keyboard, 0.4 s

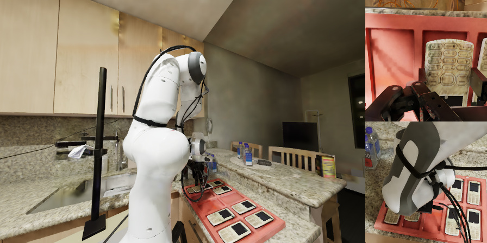R 101 382 668, 0 100 -2, -42 2 91, 55. Camera 467, 0 -5 100, 100 1 0

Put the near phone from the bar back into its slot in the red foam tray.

> f21 x14
